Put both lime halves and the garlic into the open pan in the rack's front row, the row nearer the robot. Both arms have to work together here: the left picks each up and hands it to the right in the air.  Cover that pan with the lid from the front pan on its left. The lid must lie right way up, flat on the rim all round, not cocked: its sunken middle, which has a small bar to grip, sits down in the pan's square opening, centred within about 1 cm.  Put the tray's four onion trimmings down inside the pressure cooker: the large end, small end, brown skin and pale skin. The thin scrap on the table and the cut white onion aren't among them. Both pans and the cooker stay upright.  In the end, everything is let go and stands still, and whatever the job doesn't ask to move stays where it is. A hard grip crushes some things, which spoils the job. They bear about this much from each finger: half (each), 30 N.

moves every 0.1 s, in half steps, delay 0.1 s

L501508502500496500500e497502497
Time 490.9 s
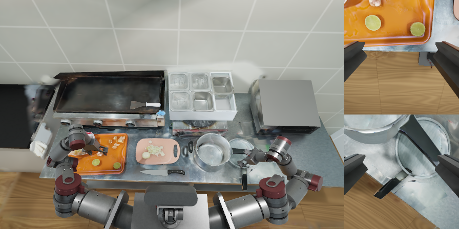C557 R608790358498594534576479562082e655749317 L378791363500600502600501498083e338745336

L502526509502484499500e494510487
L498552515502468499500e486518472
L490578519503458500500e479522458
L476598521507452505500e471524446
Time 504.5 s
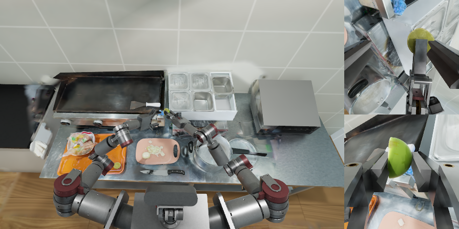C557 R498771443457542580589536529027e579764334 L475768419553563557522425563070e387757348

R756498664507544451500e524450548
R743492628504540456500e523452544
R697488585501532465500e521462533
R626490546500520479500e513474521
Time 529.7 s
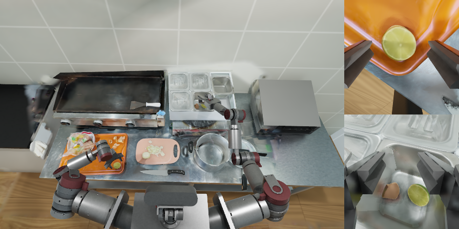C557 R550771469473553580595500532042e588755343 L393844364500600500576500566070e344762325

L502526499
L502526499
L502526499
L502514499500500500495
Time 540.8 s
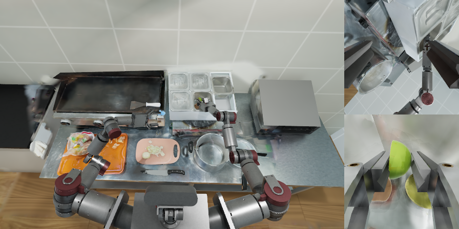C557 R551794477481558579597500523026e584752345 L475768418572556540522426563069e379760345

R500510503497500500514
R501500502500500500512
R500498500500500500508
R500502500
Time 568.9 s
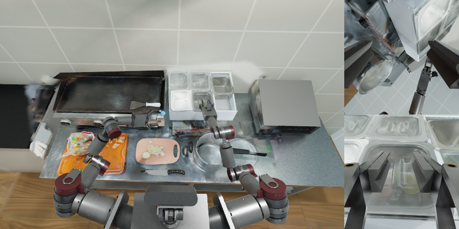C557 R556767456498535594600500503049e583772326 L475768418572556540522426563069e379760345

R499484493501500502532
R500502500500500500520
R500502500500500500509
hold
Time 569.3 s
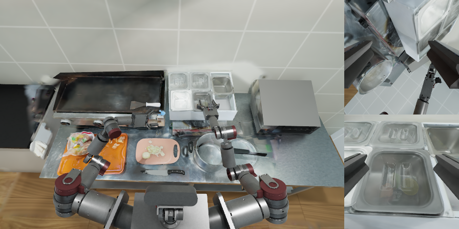C557 R555764455497535594600500503080e583772327 L475768418572556540522426563069e379760346

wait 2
L497502500e497500500
L494512500502504506500e496498501
L490524501505508512500e494496502
L483538502506510516500e491496502
L476548503510512520500e486494502
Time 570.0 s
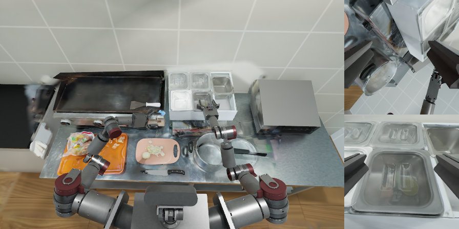C557 R555764455497534594600500503080e583772327 L474772417571559538530425559069e378760346

L467558502512516526500e484492503
L459568502512520529500e483490505
L452572503512522532500e481488506
L443578502512524535500e481486506
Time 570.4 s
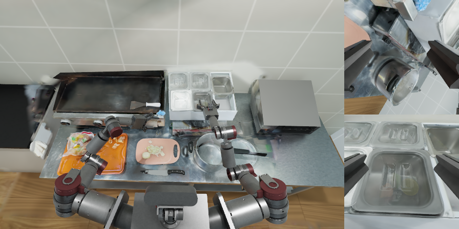C557 R555764455497534594600500503080e583772327 L466786417563570535554429545069e374758346

L435582501510526536500e478486506
L425584499509528537500e477484504
L415582497507530539500e476484506
L408582495507532539500e474484504
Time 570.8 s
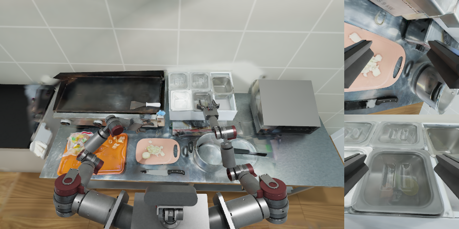C557 R555764455497534594600500503080e583772327 L451803417548583528580445524069e370755347

L403578495506534537500e476484503
L397574492502534536500e476484503
L393570487499534535500e476482503
L390562487499534533500e474484501
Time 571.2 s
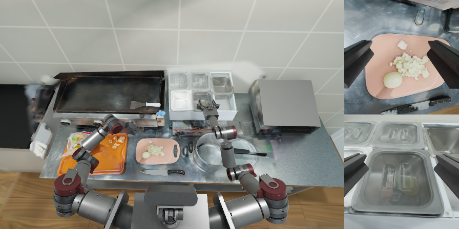C557 R555764455497534594600500503080e583772327 L431819414531593520595468498069e365752348

L389556486497532530500e476486500
L391552482494530527500e479484500
L395544480493530525500e479484500
L401536481493528522500e482486500
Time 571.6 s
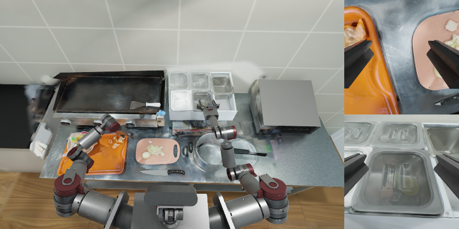C557 R555764455497534594600500503080e583772327 L409830410516598510596487474069e360749348

L406530481492524521500e483488499
L413524480492522518500e484488500
L425518481493520514500e485490498
L436514484494516511500e487492498
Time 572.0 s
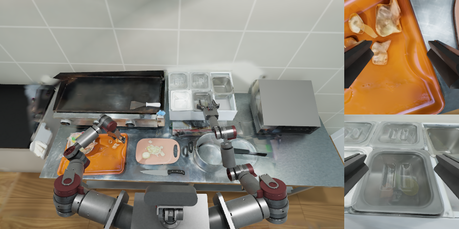C557 R555764455497534594600500503080e583772327 L391835407505600504590497457069e357747348

L448512487492512509500e492492499
L462508490495508507500e494494500
L479502494e494498500
L490502498e497498500
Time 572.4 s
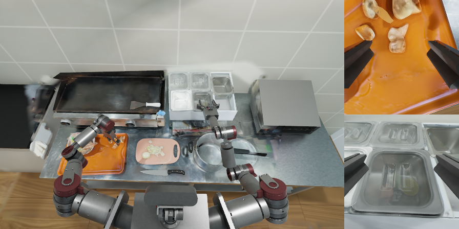C557 R555764455497534594600500503080e583772327 L383837405500600500588500452069e356746347

hold
hold
hold
hold
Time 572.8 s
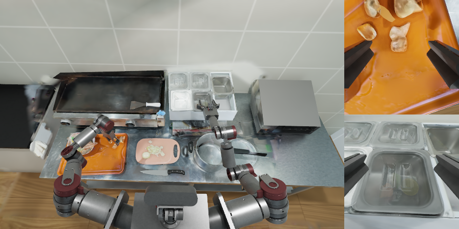C557 R555764455497534594600500503080e583772327 L383837404500600500587500452069e355746347

L496510498500502500493
L497518497498502501493
L496524495498500501486
L497524497499500498486
L496524495499500498489
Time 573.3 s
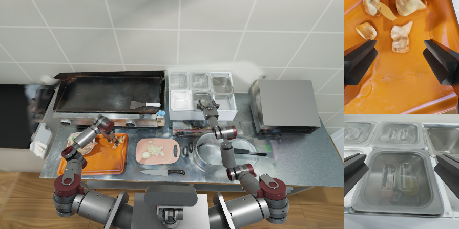C557 R555764455497534594600500503080e583772327 L382841404500600500587500451054e356747347

L497524497500500500495
L499526498
L499526498
L502524499
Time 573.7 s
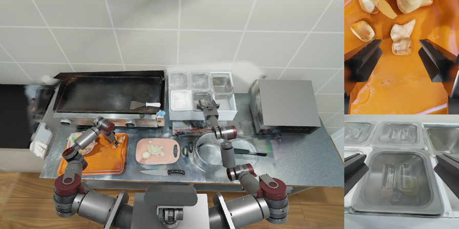C557 R555764455497534594600500503080e583772327 L381846404500600500587500451050e357748346

L502524499
L502524499
L502526499
L502516499500500500493
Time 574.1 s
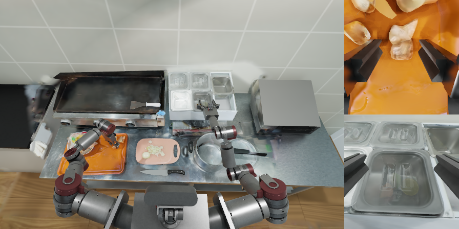C557 R555764455497534594600500503080e583772327 L381851404500600500587500451050e358750346

L502504499500500500493
L500500500500500500486
L500500500500500500486
L500500500500500500486
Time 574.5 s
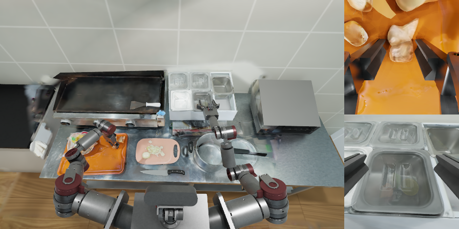C557 R555764455497534594600500503080e583772327 L381851404500600499587500451033e359750346

L500500500500500500486
L500472500500500500486
L500446500500500500486
L496434501500500500486
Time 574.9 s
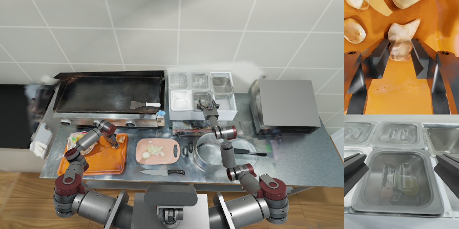C557 R555764455497534594600500503080e583772327 L382847403500600499587499450028e357749346

L497432503500500500493
L500460503500500500493
L500488503500500500493
hold
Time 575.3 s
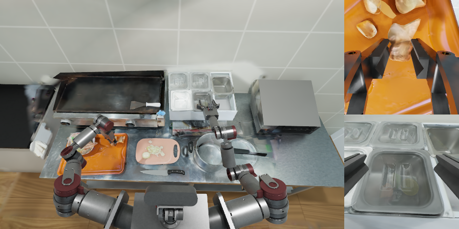C557 R555764455497534594600500503080e583772327 L382838404500600499587499450028e355746347

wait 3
L511498498499496496490e500500500
L550492491495486486490e507502502
L605482480488474471490e519504507
L656466469480466456490e529506512
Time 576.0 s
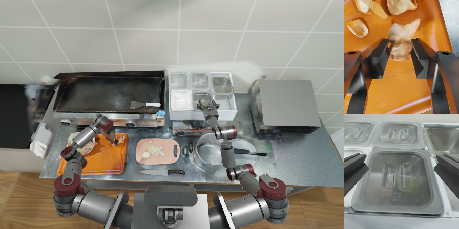C557 R555764455497534594600500503080e583772327 L392837401511599495591488461028e357746348

L697440460471460446490e537508512
L724408449460456439490e546508516
L742370442450458434490e553508515
L739332436439464431490e557508516
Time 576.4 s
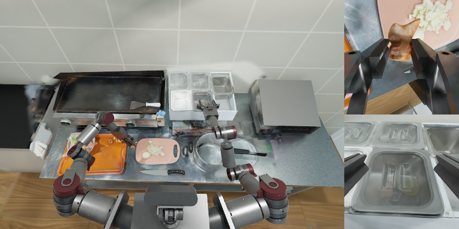C557 R555764455497534594600500503080e583772327 L436819391555581480583444501028e365748350

L723298432432472429490e560508514
L691272433429480432490e560508511
L650262437429490437490e558506508
L610266446431500443490e558502508
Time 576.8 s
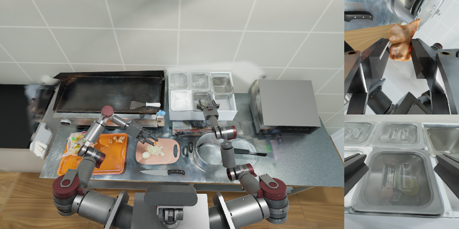C557 R555764455497534594600500503080e583772327 L476773378588529463546426550028e376750352

L571288456437508449490e553500506
L542322469447510458490e544500504
L520366480462510469490e531502502
L506422489479506482490e518502500
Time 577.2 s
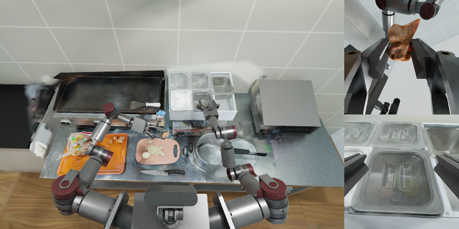C557 R555764455497534594600500503080e583772327 L486736372588486455529440575028e384750353

L503470495493502492490e506502500
L502494499
hold
hold
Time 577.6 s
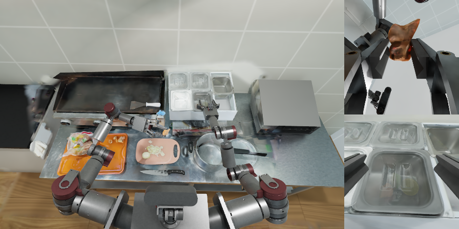C557 R555764455497534594600500503080e582772326 L486732371587481454527441576028e386750353

hold
R492500494498500504500e497500500
R466498479495496515500e493502495
R433494457492490531500e488506486
R402486431489484545500e483510480
R378478407485478553500e479510476
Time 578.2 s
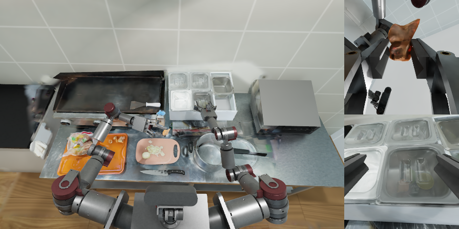C557 R543762447484537591597521509080e580773324 L486732371587481454527441576028e386750353

R363462383482472558500e475510471
R356448360479466558500e474510470
R360434341481462557500e472508468
R375424328482460553500e472508466
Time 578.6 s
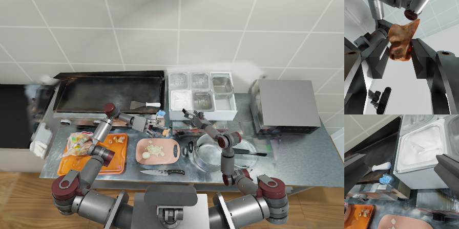C557 R514751419448535578576561524080e575774319 L486732371587481454527441576028e386750353

R395422320481458546500e472506466
R415426322485460537500e474504470
R436432336490464530500e479504470
R457446360493470522500e483504475
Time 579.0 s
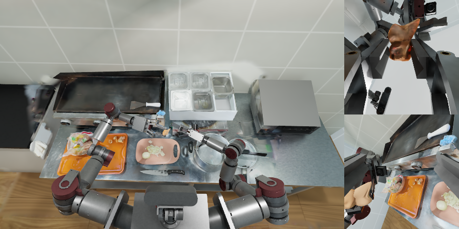C557 R496736382420523555547582533080e571776313 L486732371587481454527441576028e386750353

R473462393495478515500e487502479
R487480437498486510500e494502487
R494492476500494503500e498502494
R499500496
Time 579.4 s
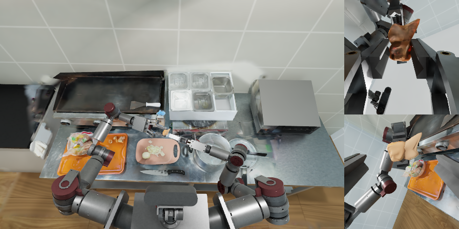C557 R492731367413518545537586536080e569776310 L486732371587481454527441576028e386750353

hold
hold
hold
R483500515e498498501
R452506545e497496508
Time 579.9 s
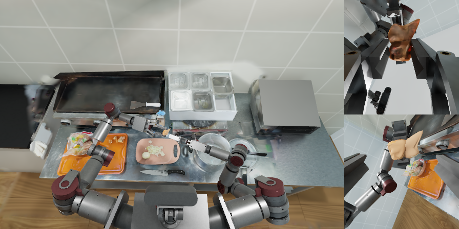C557 R491731368413518546537586535080e568776310 L486732371587481454527441576028e386750353

R443510550e498496510
R470506526e500498506
R492500507
hold
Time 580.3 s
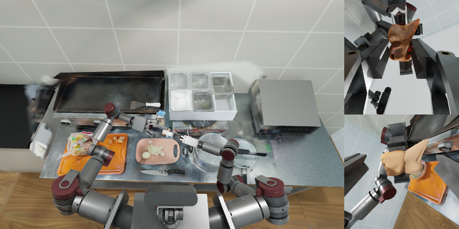C557 R483732375413518545536586535080e568775311 L486732371587481454527441576028e386750353

hold
hold
hold
R500500500500500500460
R500500500500500500460
